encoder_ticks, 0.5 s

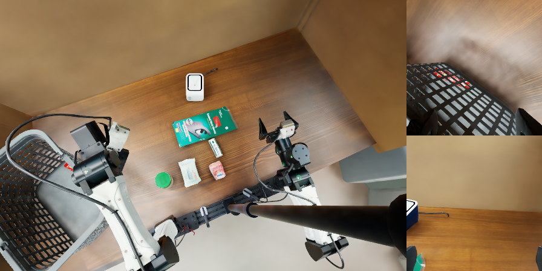R joints -3 1 1 1 4 -6, 244 -279 205, 99 -14 2, -14 -98 12, 101. L joints 9 80 92 -74 -11 50, 307 331 299, 44 24 -86, -52 -71 -47, 60. Camera 52 100 936, 30 -12 -95, -37 -93 0
2009,2059,2055,2063,2097,1976,101,2147,2959,3100,1204,1928,2618,60

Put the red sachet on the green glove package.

2009,2059,2055,2063,2097,1976,101,2443,3133,3398,1159,2052,2605,54
